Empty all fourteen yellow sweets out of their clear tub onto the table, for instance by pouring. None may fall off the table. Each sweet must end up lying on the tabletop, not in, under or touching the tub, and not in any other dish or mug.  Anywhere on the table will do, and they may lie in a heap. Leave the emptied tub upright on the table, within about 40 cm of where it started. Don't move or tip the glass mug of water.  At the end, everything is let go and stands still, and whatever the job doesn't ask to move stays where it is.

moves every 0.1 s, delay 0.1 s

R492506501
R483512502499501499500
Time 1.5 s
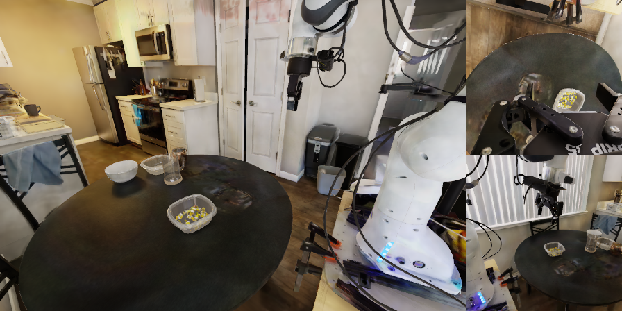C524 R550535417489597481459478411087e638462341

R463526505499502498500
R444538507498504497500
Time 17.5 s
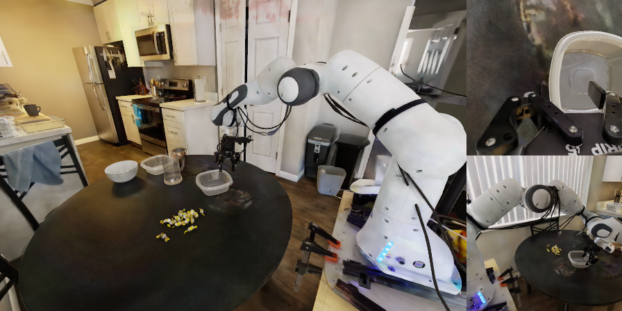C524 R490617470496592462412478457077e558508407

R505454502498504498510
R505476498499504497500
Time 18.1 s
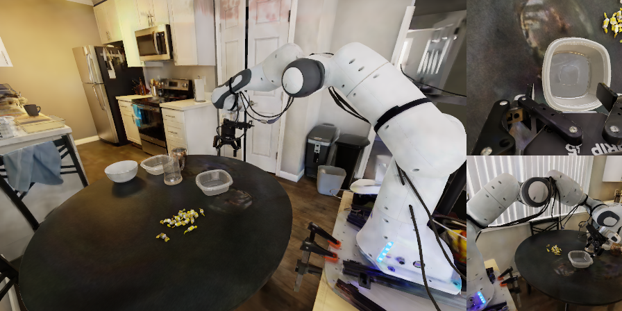C524 R490604472494592461413476458087e561503406

R504508493499503496500
R504507494500503496500
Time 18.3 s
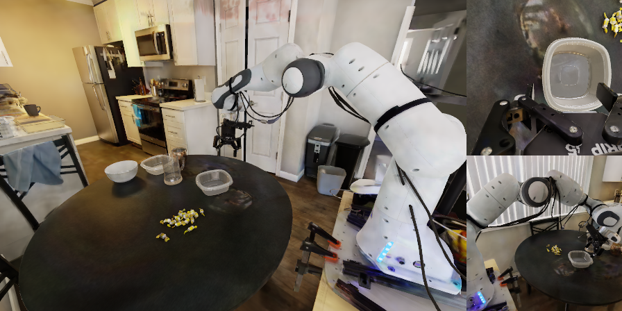C524 R491604472494592460412477459087e561503406

R503506495500502497500
R501504497
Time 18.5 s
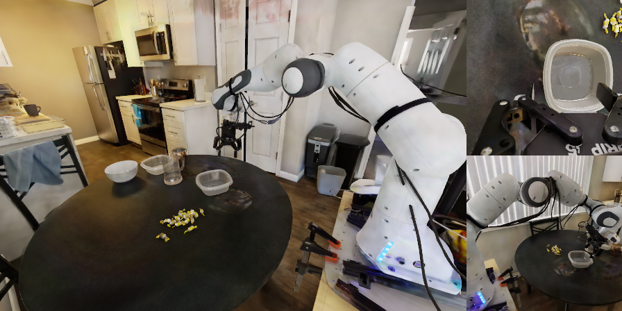C524 R491605471495591460411478460087e560503406

hold
hold
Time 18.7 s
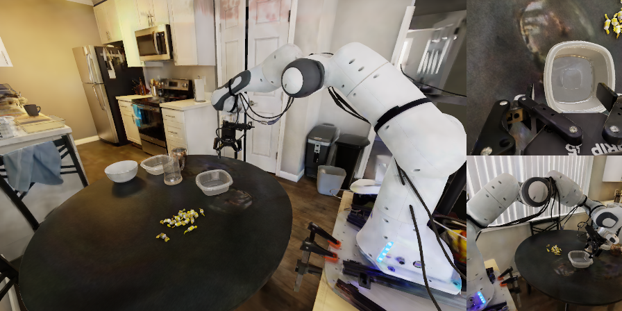C524 R491606470496591460410479461087e560503406

R500500502
R500500502
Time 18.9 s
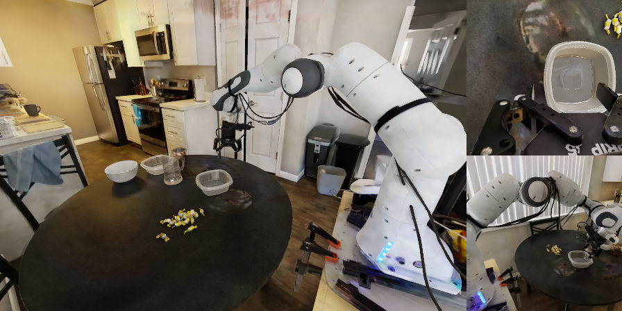C524 R492606470497592460410480461087e560503405

R500500502
hold
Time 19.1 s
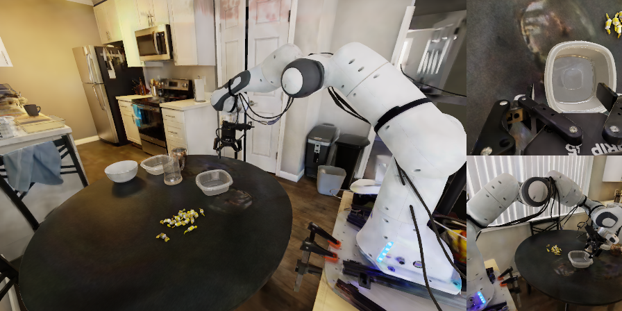C524 R492606470497592460410480461087e560503405

hold
hold
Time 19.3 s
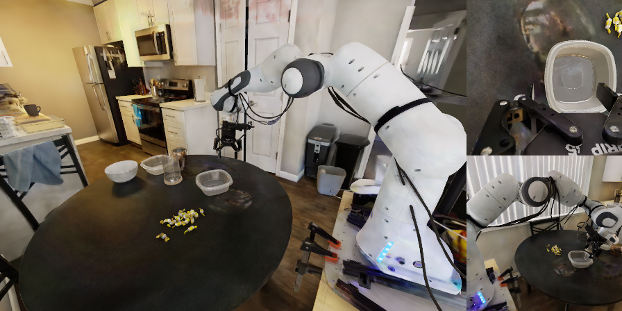C524 R492606471497592460410480461087e560503405

hold
hold
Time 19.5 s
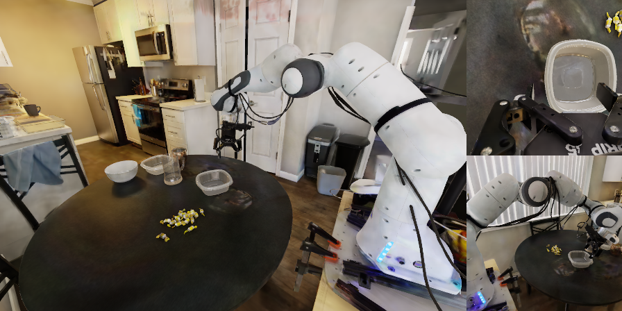C524 R492606471496592461410480461087e560503405

hold
hold
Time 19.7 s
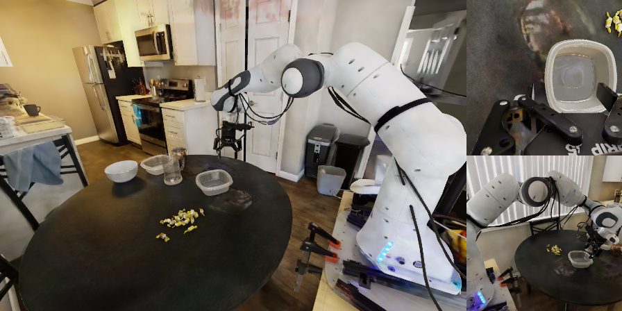C524 R492606471496592461410480461087e560503405

hold
hold
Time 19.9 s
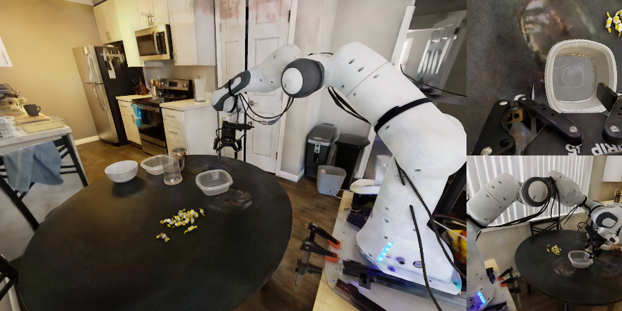C524 R492606471496592461410480461087e560503405

hold
hold
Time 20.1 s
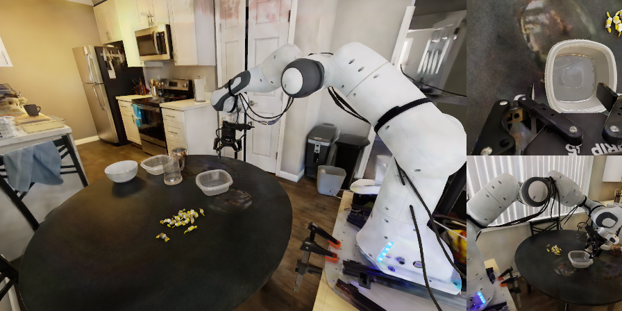C524 R492606471496592461410480461087e560503405

hold
hold
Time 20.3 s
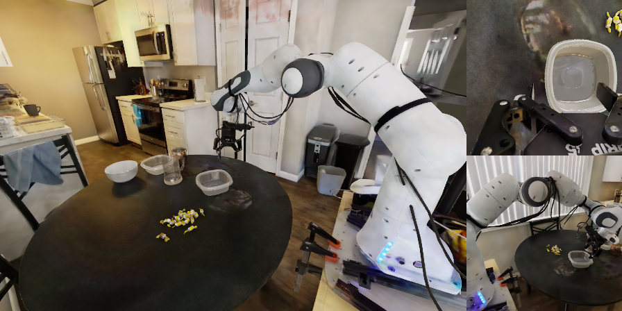C524 R492606471496592461410480461087e560503405

hold
hold
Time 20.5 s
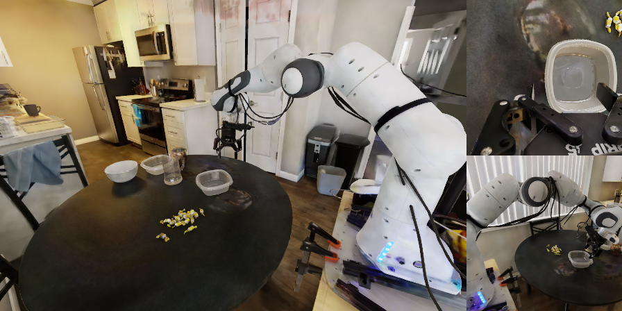C524 R492606471496592461410480461087e560503405

done
